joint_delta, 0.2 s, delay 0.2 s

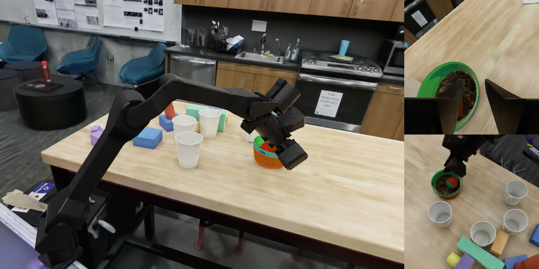R joints -37 125 108 -25 -8 12, 492 -345 79, 66 -34 -66, -63 -74 -24, 32. Camera -192 -419 443, 79 40 -47, 48 -87 6

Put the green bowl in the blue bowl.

R496432472460498498504
